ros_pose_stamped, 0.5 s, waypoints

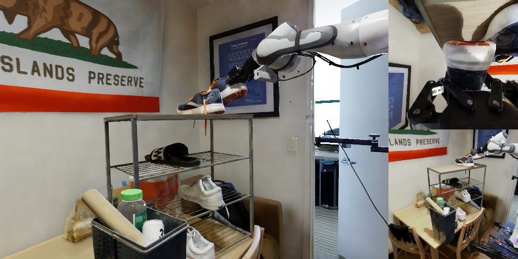R 624 -261 776, 85 -24 -48, 29 96 3, 76. Camera 138 710 606, 60 -80 -4, -80 -60 -2
pose: {position: {x: 0.6243, y: -0.2610, z: 0.7760}, orientation: {x: 0.133, y: 0.849, z: -0.060, w: 0.508}}
gripper: {position: 0.0762}

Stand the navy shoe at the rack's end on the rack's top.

pose: {position: {x: 0.6545, y: -0.2740, z: 0.7183}, orientation: {x: 0.123, y: 0.848, z: -0.071, w: 0.510}}
gripper: {position: 0.0369}
